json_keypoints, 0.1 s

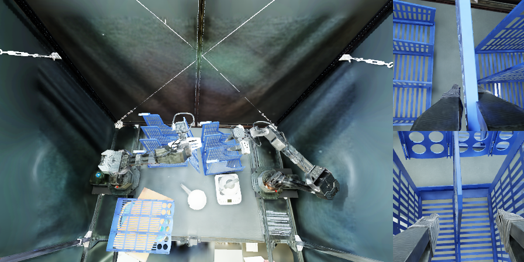R 145 -167 304, -7 72 -69, 99 12 2, 39. L 148 54 354, 65 -4 -75, 13 -98 17, 3. Camera -185 17 1139, 44 -1 -90, 2 -100 2
{"right": {"points": [154.0, -252.8, 387.1, 115.6, -170.3, 303.5, 174.5, -163.2, 304.4]}, "left": {"points": [69.2, 59.1, 444.9, 149.3, 42.7, 356.3, 146.2, 65.4, 352.3]}}

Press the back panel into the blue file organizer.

{"right": {"points": [150.5, -242.8, 370.8, 110.2, -161.5, 286.6, 169.8, -153.6, 287.3]}, "left": {"points": [77.6, 38.7, 428.6, 156.2, 28.3, 338.0, 153.5, 48.0, 335.6]}}
